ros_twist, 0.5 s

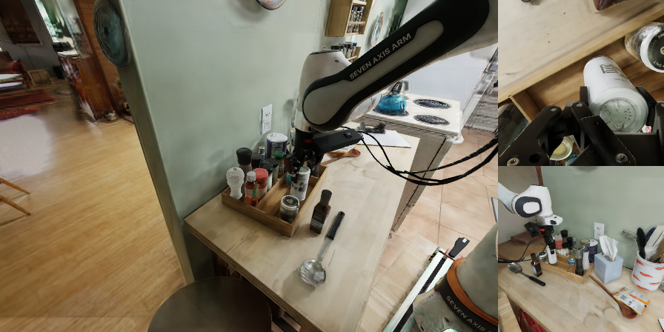R 434 44 135, 0 0 -100, 14 99 0, 51. Camera 105 481 533, 67 -48 -57, -58 -81 0

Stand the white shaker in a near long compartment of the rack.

twist: {linear: {x: -0.001, y: 0.000, z: -0.024}, angular: {x: 0.00, y: 0.00, z: 0.00}}
gripper: {position: 0.011}
